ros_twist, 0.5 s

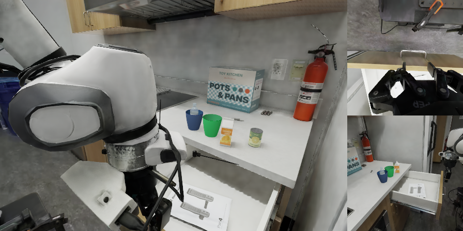R 315 -172 193, 2 -1 -100, -4 100 -1, 58. Camera 162 -385 537, 71 61 -37, 65 -76 0

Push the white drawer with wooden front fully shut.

twist: {linear: {x: -0.042, y: 0.001, z: -0.134}, angular: {x: -0.01, y: 0.01, z: -0.03}}
gripper: {position: 0.058}
